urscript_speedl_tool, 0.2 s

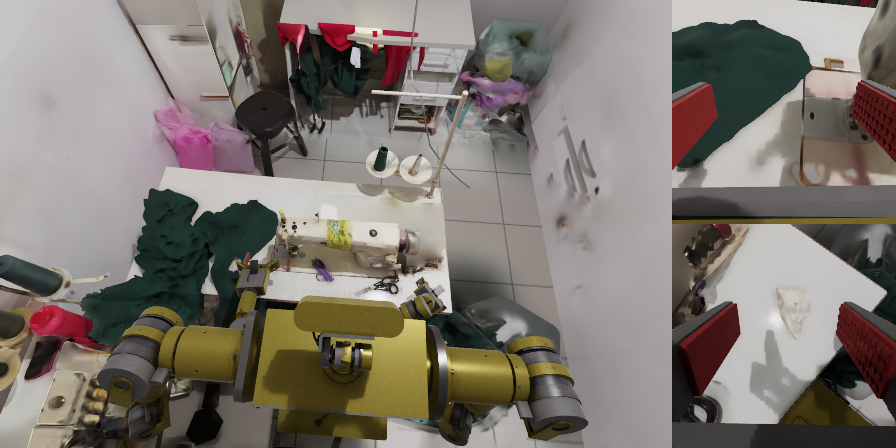R 368 1251 304, 34 88 32, 57 8 -82, 64. L -259 1226 443, 0 53 85, 100 -6 3, 83. Camera 1326, 1 91 42, 100 -1 0

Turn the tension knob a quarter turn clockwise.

speedl(in_tool([0.000, 0.000, 0.000, 0.00, 0.00, 0.00]), a=5) # right
rq_move(52) # right
speedl(in_tool([-0.034, 0.152, -0.115, -0.39, 0.09, 0.02]), a=5) # left
rq_move(0) # left
